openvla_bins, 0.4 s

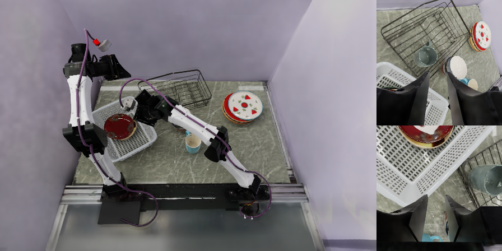R -200 -29 912, -58 12 81, 20 -94 29, 32. L -287 -234 858, 60 -32 73, 78 4 -63, 31. Camera 969, 1 -51 -86

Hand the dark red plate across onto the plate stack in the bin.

175 108 128 95 164 200 90 128 128 128 128 128 128 89
